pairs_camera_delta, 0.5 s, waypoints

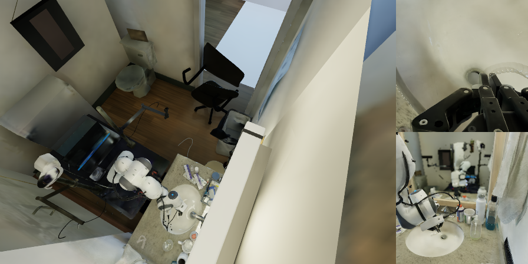R -143 684 1625, 12 66 74, -12 -73 67, 8. Camera 1782, 0 -44 -90

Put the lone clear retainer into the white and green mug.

position x=+36 y=-43 z=-76 rotation rx=-4.3 ry=-19.2 rz=-37.6 grip=-8
